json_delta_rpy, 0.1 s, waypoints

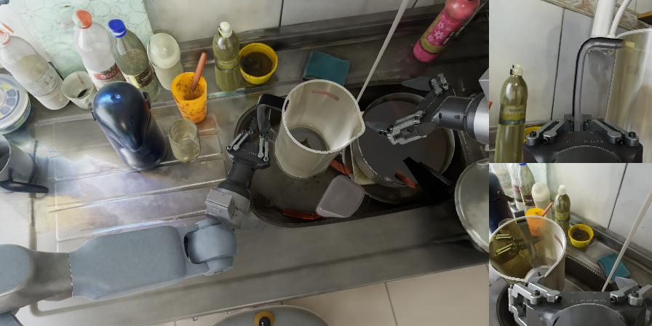R 494 -245 445, 56 41 -72, 62 -78 3, 103. L 564 -50 330, 87 -50 1, -49 -86 11, 11. Camera 195 53 1112, 32 -5 -95, -16 -99 0

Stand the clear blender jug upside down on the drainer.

{"right": {"position": {"x": -7.3, "y": -14.0, "z": -10.0}, "rotation": {"roll": -0.8, "pitch": 0.0, "yaw": 4.4}}, "left": {"position": {"x": -15.6, "y": -2.6, "z": 5.0}, "rotation": {"roll": 0.6, "pitch": -0.4, "yaw": -0.9}, "grip": 0.00}}
